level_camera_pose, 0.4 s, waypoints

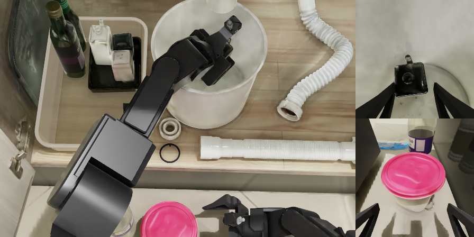R 69 1121 230, -92 40 4, 4 0 100, 99. L 86 901 566, 40 74 54, 66 18 -73, 54. Camera 1234, 0 91 42, 100 0 0
R517780308408540504504500600099 L522725392540574554566518427054

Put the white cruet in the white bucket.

L515703381532576556550537421055
